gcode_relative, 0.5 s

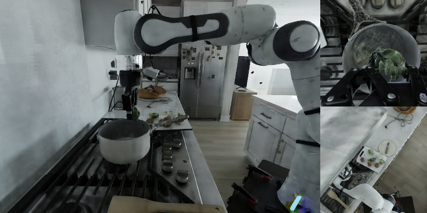R 524 433 213, 0 -1 -100, -68 73 0, 46. Camera 50 744 421, 68 -67 -30, -69 -72 2

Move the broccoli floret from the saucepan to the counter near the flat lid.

G91 G1 X55.5 Y-55.7 Z0.0 A1.5 B-5.8 C-7.8 S45.5
